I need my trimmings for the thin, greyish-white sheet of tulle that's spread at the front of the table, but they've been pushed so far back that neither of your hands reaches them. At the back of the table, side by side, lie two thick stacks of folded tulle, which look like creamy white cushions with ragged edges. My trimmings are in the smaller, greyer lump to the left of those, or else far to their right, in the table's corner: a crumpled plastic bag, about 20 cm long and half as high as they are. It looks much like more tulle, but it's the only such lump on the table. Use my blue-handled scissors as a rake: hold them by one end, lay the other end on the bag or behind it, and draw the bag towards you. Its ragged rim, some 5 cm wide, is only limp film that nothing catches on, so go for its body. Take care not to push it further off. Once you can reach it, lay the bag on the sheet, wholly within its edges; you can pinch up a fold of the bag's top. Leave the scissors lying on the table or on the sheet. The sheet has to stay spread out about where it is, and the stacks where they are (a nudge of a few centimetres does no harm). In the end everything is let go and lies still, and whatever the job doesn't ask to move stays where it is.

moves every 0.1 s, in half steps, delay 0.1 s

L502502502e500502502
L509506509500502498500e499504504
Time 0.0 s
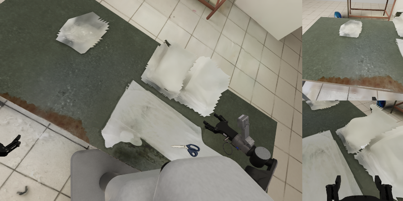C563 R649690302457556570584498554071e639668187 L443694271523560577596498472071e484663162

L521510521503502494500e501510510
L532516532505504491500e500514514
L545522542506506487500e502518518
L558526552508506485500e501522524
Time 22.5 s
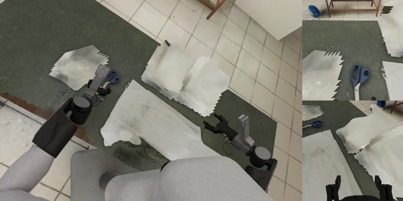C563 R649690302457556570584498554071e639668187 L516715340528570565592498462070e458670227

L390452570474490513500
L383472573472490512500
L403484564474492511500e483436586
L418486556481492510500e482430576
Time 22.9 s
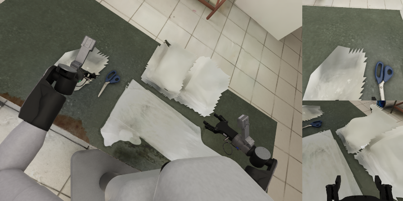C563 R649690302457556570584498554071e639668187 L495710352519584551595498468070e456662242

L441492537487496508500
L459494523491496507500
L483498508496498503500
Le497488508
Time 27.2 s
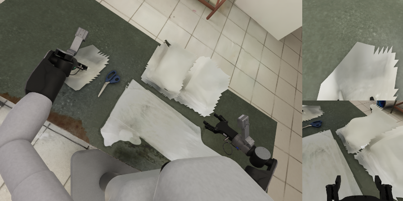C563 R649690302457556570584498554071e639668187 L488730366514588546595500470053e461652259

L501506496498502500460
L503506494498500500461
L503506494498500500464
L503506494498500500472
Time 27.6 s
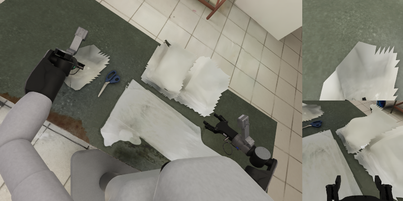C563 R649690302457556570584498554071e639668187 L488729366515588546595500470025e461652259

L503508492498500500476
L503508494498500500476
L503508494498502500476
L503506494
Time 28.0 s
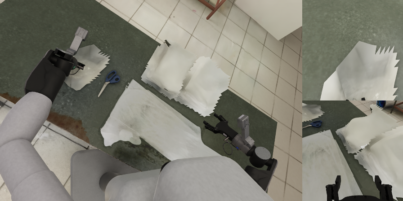C563 R649690302457556570584498554071e639668187 L488729366515588546595500470024e461652259

L503506494
L503506494
L503506494
L503506494
L503506494
L503506494
L503506494
L503506494
L503506494
L503506494
L503506494
L503506494
L501496494
L501486494
L501460496
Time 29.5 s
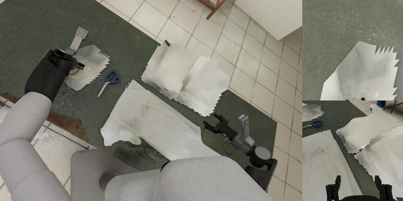C563 R649690302457556570584498554071e639668187 L488729365515588545595499470023e460651259

L502438500500500500479
L503418508504500501482
L504408513504500499482
L504408513504500499482
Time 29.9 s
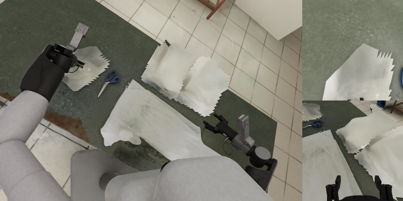C563 R649690302457556570584498554071e639668187 L488718363514589543595499470018e457648258

L502412514e479462505
L504432513e481462506
L498450512
L501470506
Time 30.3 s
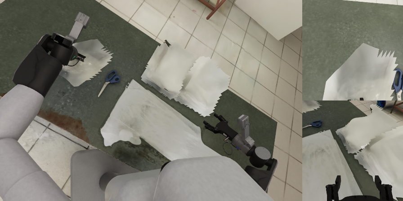C563 R649690302457556570584498554071e639668187 L488707364514589543595499470018e454644259

L503482506
L503486508
L503486508
L503486508
L505486509
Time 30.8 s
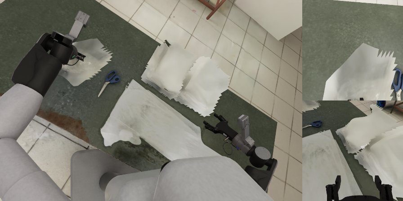C563 R649690302457556570584498554071e639668187 L488705364514589544595500470018e454643259

L503488506
L503492504
L504496503
hold
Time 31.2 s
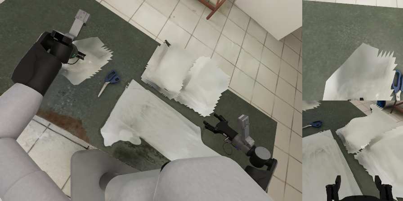C563 R649690302457556570584498554071e639668187 L488704365514588544595500470018e454643259

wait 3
L511500493500504500490
L522498487500506500490
L548500472500514500490
L568500457498520500490e487486494
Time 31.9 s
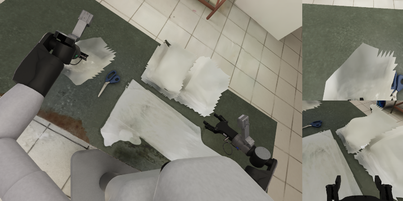C563 R649690302457556570584498554071e639668187 L494703363517588545594500465018e453643259

L590500445498526500490e486482496
L594494444502530502490
L605494441500532502490
L605496439500530502490
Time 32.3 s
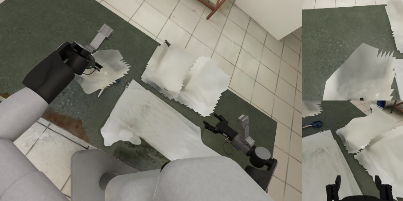C563 R649690302457556570584498554071e639668187 L513702352525588540585500447018e452641259

L609496438500530500490e508480519
L609498436498532500490e511472526
L603498441500532502490
L609498442500532500490
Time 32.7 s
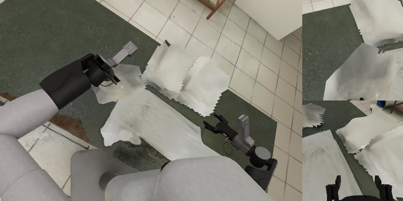C563 R649690302457556570584498554071e639668187 L533701341532588535574500432018e454639262

L609504438500532502490
L609504438500532502490e537476539
L609506438500532500490e543468544
L602504445502532502490
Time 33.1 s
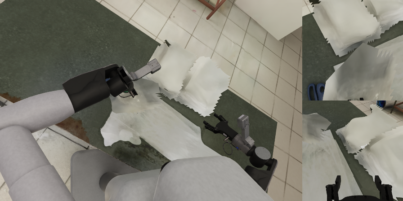C563 R649690302457556570584498554071e639668187 L558702328540588526554500416018e463637270

L605508441500530502490
L607508439500530502490
L605510439498530502490e571476540
L605510441500530502490e578468538
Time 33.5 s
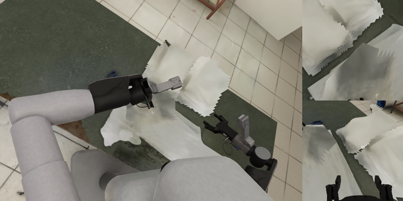C563 R649690302457556570584498554071e639668187 L580703315545588516535499406018e475635277

L580526458502526502490
L563544466500520500490
L528558484500508502490
L509562489
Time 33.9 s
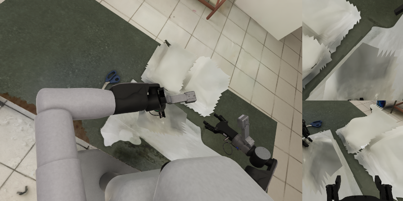C563 R649690302457556570584498554071e639668187 L594709309547588511521500402018e486634281

L497562496
L497560496
L497550496
L497540496
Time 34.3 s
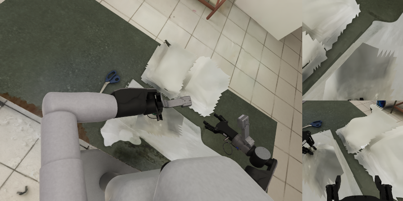C563 R649690302457556570584498554071e639668187 L594719308546588511522500402018e488637280

L498522498
L498512498
L498504498
L498504498
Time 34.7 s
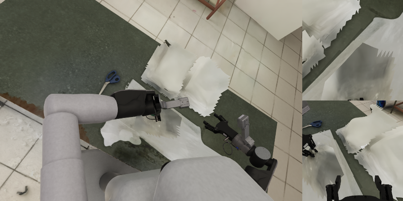C563 R649690302457556570584498554071e639668187 L593722308546588510522500402018e489639280

L498504498
L498504498
L498504498
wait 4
L500500500500500500540
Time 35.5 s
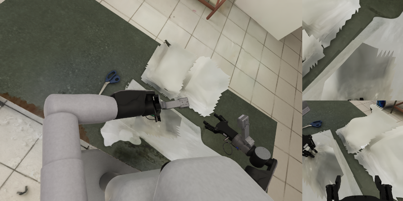C563 R649690302457556570584498554071e639668187 L593723308546588510522500402018e489639280

L500500500500500500540
L500500500500500500540
L500500500500500500526
L500500500500500500513
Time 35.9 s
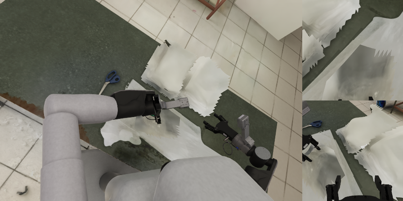C563 R649690302457556570584498554071e639668187 L593723308546588510522500402061e489639280

L500500500500500500505
hold
hold
hold
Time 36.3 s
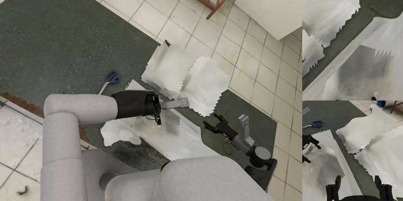C563 R649690302457556570584498554071e639668187 L593723308546588510522500402069e489639280

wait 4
L496488499
L494476499
L486444502
L478420501
L477408503
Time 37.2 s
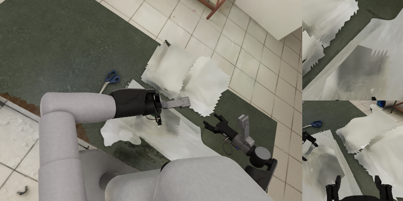C563 R649690302457556570584498554071e639668187 L591714307546588509522499402069e485635280

L477408503
L483430504
L487454504
L494480501e494472503
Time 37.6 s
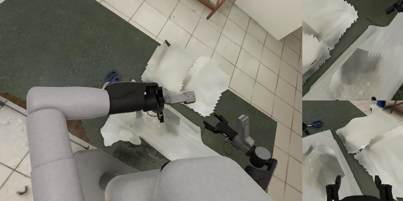C563 R649690302457556570584498554071e639668187 L587701306546588509521499402069e480629280

L497490504e497478504
L497496506
hold
hold
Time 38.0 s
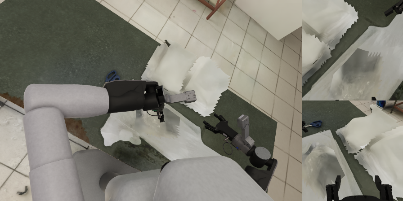C563 R649690302457556570584498554071e639668187 L587700307546588510522499402069e480627281

hold
hold
hold
hold
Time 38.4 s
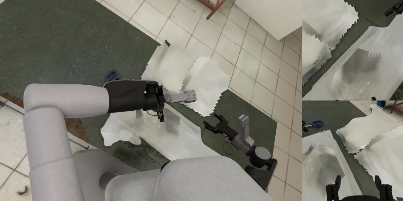C563 R649690302457556570584498554071e639668187 L587699307546588510522500402069e480627281

hold
hold
hold
hold
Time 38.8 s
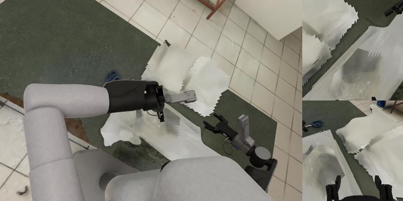C563 R649690302457556570584498554071e639668187 L587699307546588510522500402069e480627281

hold
hold
hold
hold
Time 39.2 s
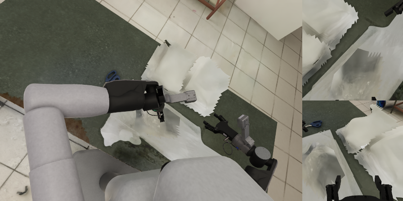C563 R649690302457556570584498554071e639668187 L587699307546588510522500402069e480627281

done
